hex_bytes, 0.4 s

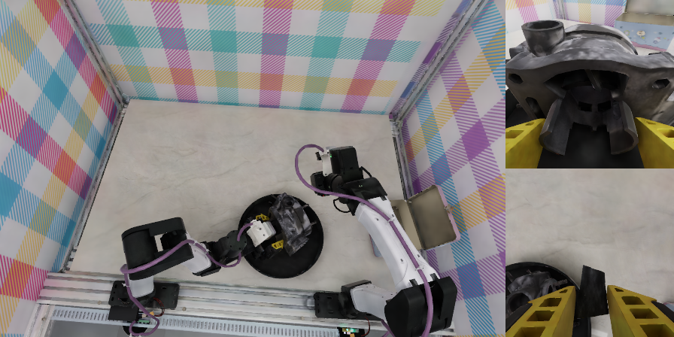R 217 807 409, -13 82 56, 97 0 22, 26. L 76 933 287, 81 32 48, 51 2 -86, 75. Camera 1000, 1 88 48, 100 -1 0

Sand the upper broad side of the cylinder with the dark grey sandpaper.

8836DB5FA8A87DC735C687F57FD8058008008003EF
